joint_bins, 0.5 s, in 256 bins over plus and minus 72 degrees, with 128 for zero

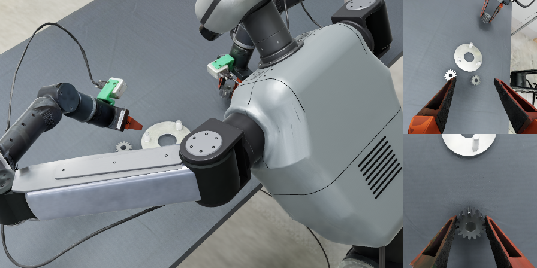R joints 16 121 -49 -22 -60 -6, 324 -212 62, 6 39 -92, 98 -19 -2, 42. L joints -29 132 -64 -13 52 15, 367 118 159, -13 -63 -77, -94 -17 30, 65. Camera -390 706 1218, 43 -49 -76, -75 -66 0

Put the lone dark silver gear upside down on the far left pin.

129 121 117 172 158 74 0 137 134 102 80 128 161 174
